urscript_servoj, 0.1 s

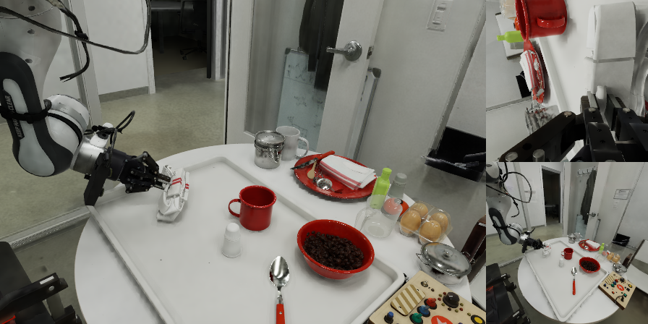R joints 40 59 7 -101 -90 112 73, 548 284 70, 71 -55 -43, -28 35 -90, 9. Camera 140 -341 559, 65 58 -50, 69 -72 6
servoj([0.6945, 1.0248, 0.1226, -1.7568, -1.5750, 1.9514, 1.2704])
rq_move(227)

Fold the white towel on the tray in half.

servoj([0.6800, 1.0296, 0.1078, -1.7457, -1.5924, 1.9711, 1.2649])
rq_move(255)
